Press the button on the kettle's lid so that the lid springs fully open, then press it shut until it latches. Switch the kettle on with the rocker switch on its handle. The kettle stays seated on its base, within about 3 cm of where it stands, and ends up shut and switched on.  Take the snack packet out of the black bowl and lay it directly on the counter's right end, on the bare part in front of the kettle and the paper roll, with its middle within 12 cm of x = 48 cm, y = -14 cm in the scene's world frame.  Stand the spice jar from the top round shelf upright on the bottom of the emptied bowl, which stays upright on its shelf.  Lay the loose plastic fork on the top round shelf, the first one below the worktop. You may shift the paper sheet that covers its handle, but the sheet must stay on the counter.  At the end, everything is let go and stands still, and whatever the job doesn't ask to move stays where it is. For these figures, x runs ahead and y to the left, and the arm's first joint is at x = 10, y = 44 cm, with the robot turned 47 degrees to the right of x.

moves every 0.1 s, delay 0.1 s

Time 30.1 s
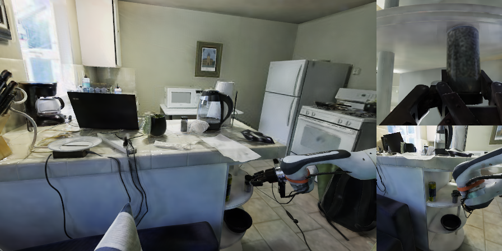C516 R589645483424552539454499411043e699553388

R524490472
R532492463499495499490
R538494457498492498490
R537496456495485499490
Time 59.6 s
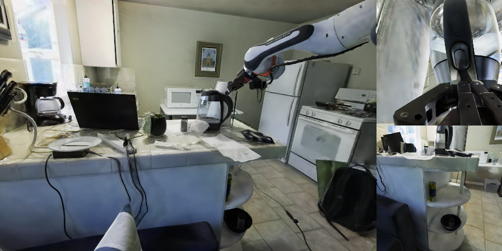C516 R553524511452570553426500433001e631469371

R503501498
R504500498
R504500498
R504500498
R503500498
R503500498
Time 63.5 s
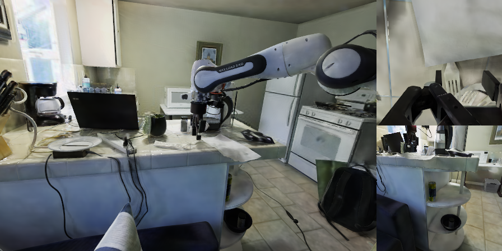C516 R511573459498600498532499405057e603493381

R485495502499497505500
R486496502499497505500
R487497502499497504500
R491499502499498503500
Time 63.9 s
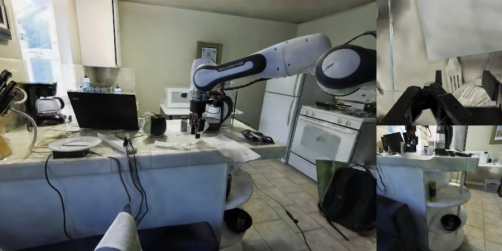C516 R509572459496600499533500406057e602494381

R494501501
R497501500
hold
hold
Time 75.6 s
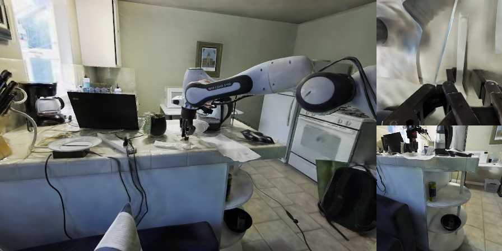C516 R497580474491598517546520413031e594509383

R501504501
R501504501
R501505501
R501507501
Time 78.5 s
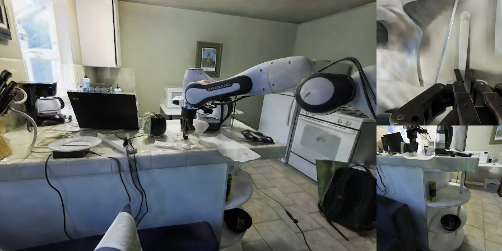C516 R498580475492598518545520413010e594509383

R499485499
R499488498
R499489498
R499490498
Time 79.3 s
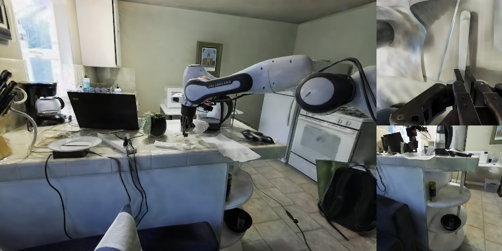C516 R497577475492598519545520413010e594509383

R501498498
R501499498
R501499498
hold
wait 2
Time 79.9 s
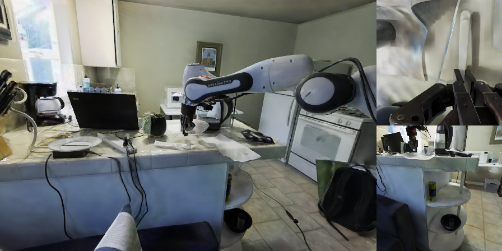C516 R497576475492598519545521413010e594509383

hold
R500501498
hold
hold
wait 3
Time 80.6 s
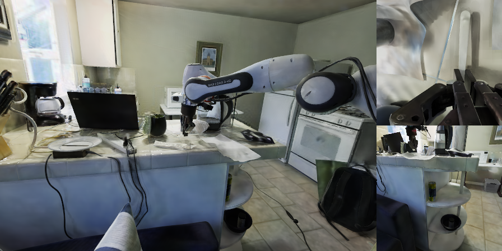C516 R497576474492598518545520413010e594509383

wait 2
R504490497
R506480494
R513464489
R518452484
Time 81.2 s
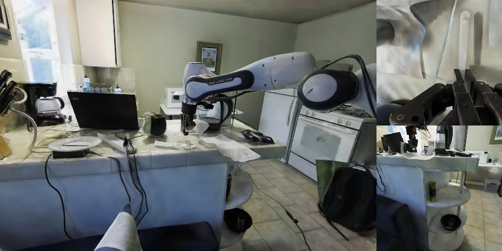C516 R498573474491598518545520413010e595506382

R533450484500501498491
R546452485500502496491
R568464492499503492491
R584475498499504489491
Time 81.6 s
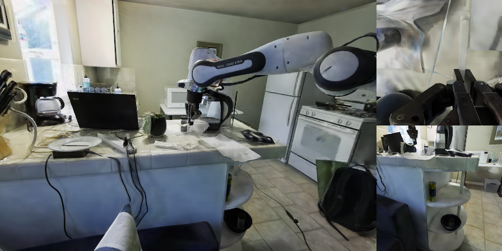C516 R508557471494598518545519413010e603491379

R596483504499505488491
R601487508499505487491
R603488510500505486491
R601486510501505486491
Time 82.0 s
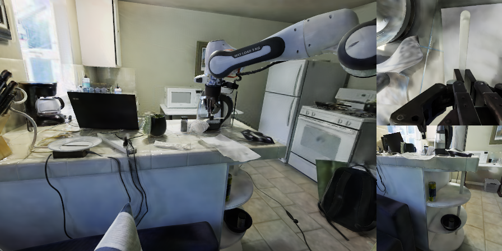C516 R536552473506599515542511410010e614478375

R599485510501504486491
R598484510502504486491
R597483511502504486491
R596482512502504486491
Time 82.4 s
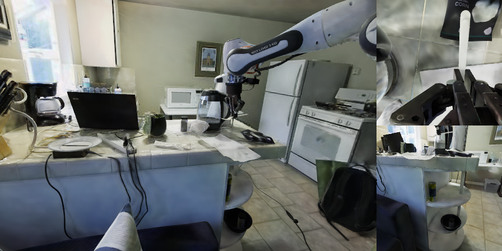C516 R563549476518597513539505408010e622471371

R595482513502504486491
R594482514502504486491
R594482515502504486491
R593481516502503486491
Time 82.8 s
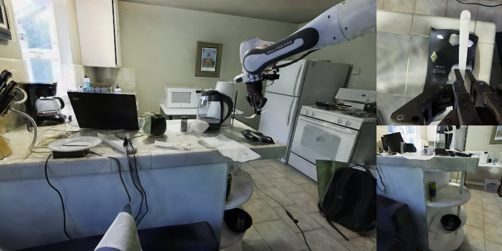C516 R593544479532594511534499406010e629466367

R592484517502503486491
R592486517502502487491
R589498518504501490491
R588508519505499492491
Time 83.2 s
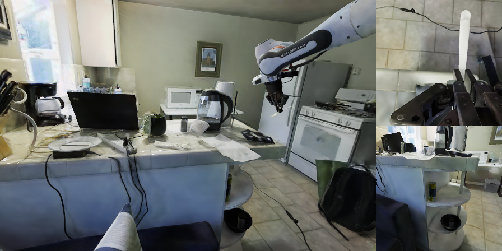C516 R622541482544589509530494405010e635464365

R579528521508496498491
R571544522510493502491
R556561520512489507491
R544572517513487511491
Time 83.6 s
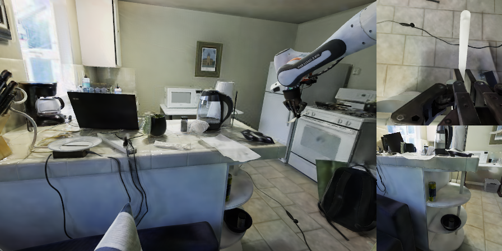C516 R650554487544589514532500405010e642463364

R528580514514485514491
R517583513514484517491
R509586514515484519491
R505589517514484520491
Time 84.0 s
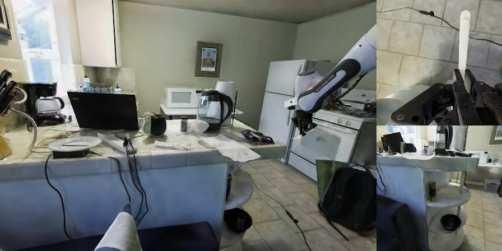C516 R659576488528592528542514410010e647464366

R505591519514484520491
R504593522514484520491
R498591522515484521491
R492589523516484522491
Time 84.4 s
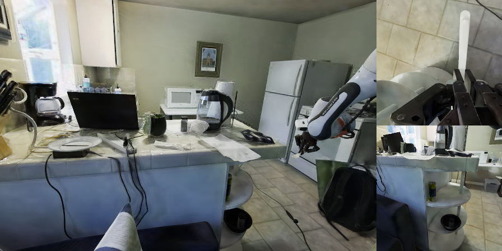C516 R662604487504592540551533420010e658472377

R477580520516485523491
R465571520517486523491
R451555519517488522491
R443544518516489521491
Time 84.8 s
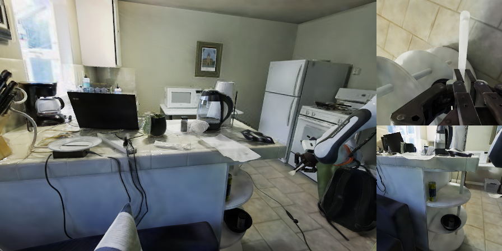C516 R656628484478586547554550433010e683492386

R439532515515491519491
R439524512514492518491
R440519509513493516491
R442517506512493516491
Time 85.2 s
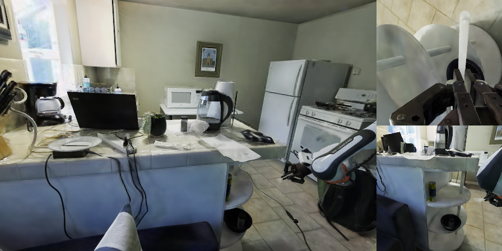C516 R638638482458575551550566444010e696512389

R443516505511494515491
R444516504511494515491e513576499
R445517503511495515491
R445519502511495515491
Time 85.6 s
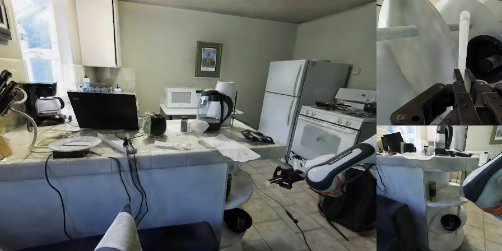C516 R616642477441564550545577455010e700530389

R448520503510496514491
R452520504509497513491
R459522507506497509491
R463523509502497505491
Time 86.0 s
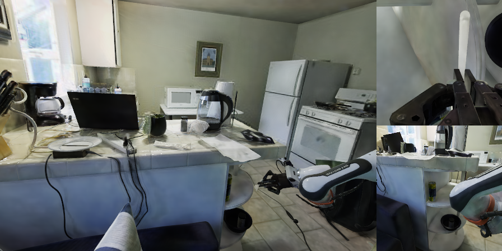C516 R602644473431554549539584462010e702545388

R469524512499497500491e479530510
R472523513497496497491
R475524514495496494491
R476524515494496493491
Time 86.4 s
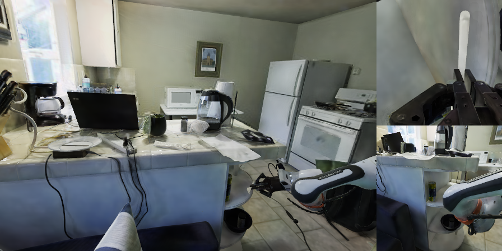C516 R590649473428553544539584463010e698554389

R480523515494496492491
R483522514494496492491
R492517513495498493491
R499513512496500495491
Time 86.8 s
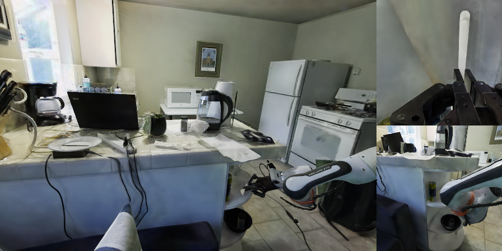C516 R584652474428558538545581462010e692553393

R504511511497501496491
R506510509497502497491
R506510508497502498491
R505510508498502498491
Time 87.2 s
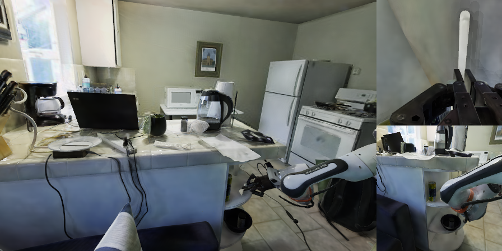C516 R583653475429560537547580462010e690552395

R504509507498502498491
R502508505
R500506502
R499503500
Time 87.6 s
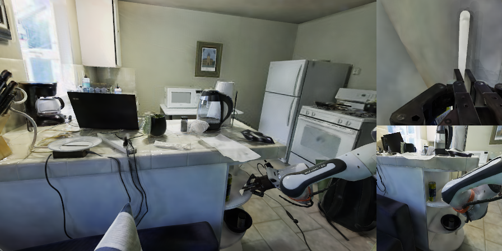C516 R584655477430561537547578459010e689552396

hold
hold
R502498499
R502498499
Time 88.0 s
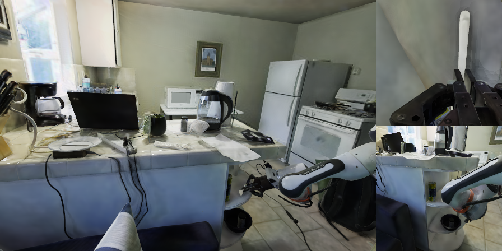C516 R584656477431562537548578459010e688552396

R501498499
R500498498
R500498498
R500498498
R500498498
R500498498
R500498499
hold
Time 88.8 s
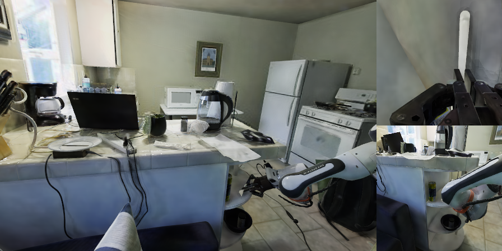C516 R584656477431562537548578459010e688551396

hold
hold
hold
hold
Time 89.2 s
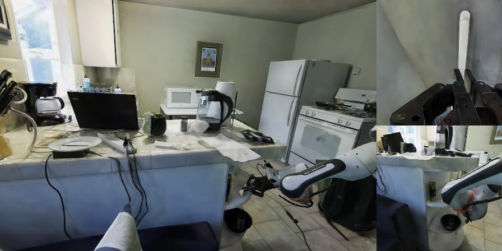C516 R584655477430562537547578459010e688551396

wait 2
R500500500500500500514
R500500500500500500513
R500500500500500500513
hold
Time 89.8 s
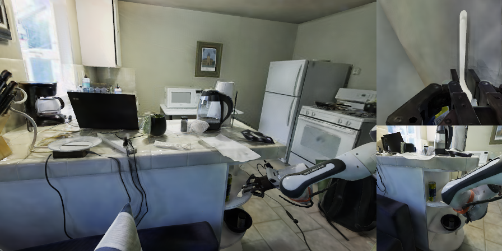C516 R584655477430562537547578459023e688551396

hold
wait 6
R507494497
R515487493501500500500
R529481490501503502500
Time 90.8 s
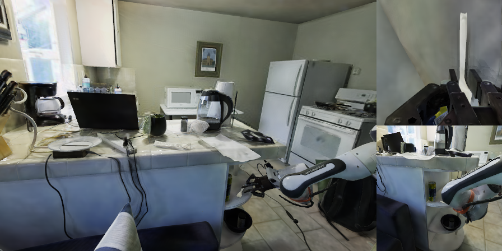C516 R585655477430561537547578459023e689551396

R541479488501506503500
R549483490501510505500
R550487492500513506500
R541491494500512506500
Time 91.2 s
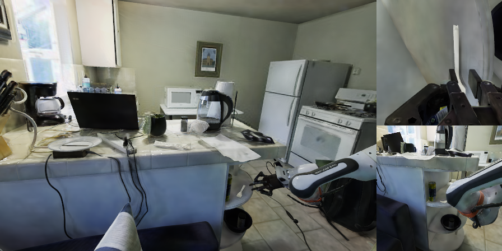C516 R596650475431558543542580457023e697548391

R529494496499510506500
R514496498500506504500
R504497500500503503500
R498498502
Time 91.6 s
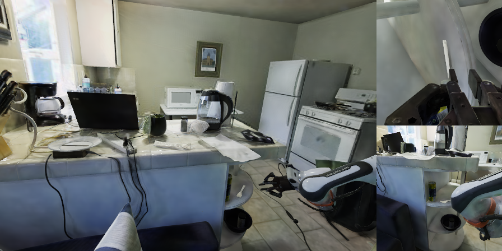C516 R607648474434556550533582453023e704547386

R496499502
R497499503
R497499503
R497499503
R497499503
R497500503
R498500503
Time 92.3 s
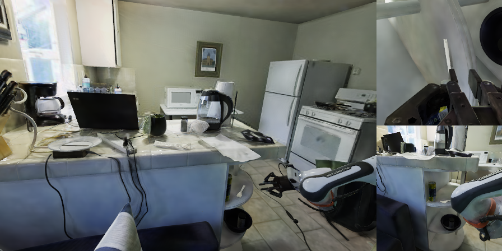C516 R606647474433555550532582453023e704548385

R499501503
R500501503
R501501502
R501501502
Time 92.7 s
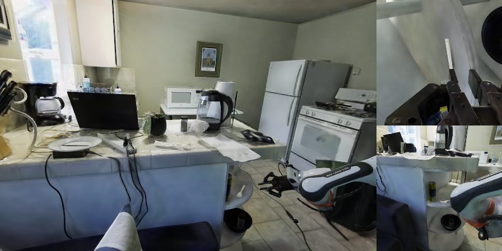C516 R605647474433555550532582453023e704548385

hold
hold
hold
hold
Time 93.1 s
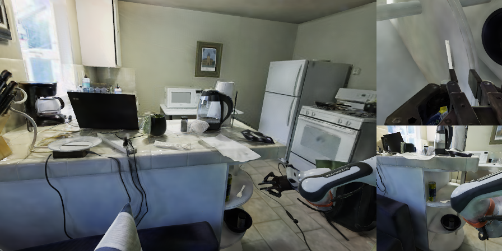C516 R606648475433554551531582453023e704549385

hold
hold
hold
hold
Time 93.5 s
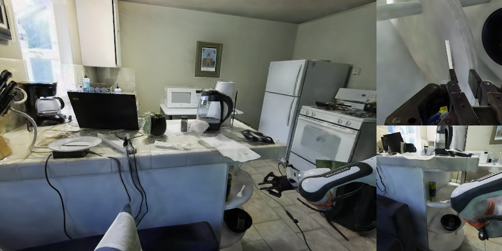C516 R606648475433554551531582453023e704549385

hold
hold
hold
hold
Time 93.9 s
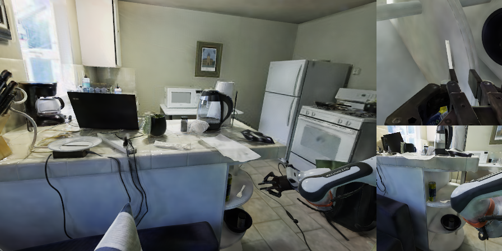C516 R606648475433554551531582453023e704549385

hold
hold
hold
hold
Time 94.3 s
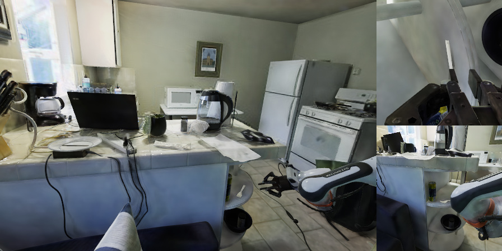C516 R606648475433554551531582453023e704549385

done
